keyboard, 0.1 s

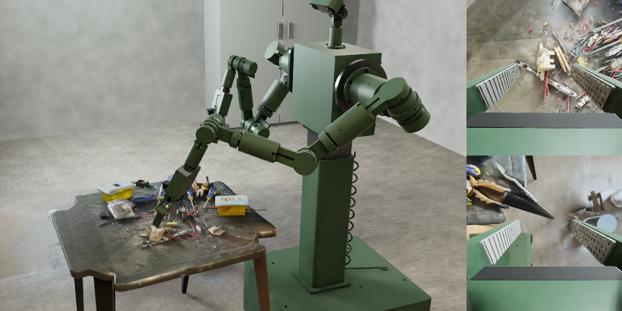R -97 735 2208, -29 95 -11, -37 0 93, 85. L -222 788 1563, -42 89 18, 41 1 91, 85. Camera 860, 0 34 94, 100 0 0

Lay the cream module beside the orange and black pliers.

L> a1 f4 w1 e1 j1 x28
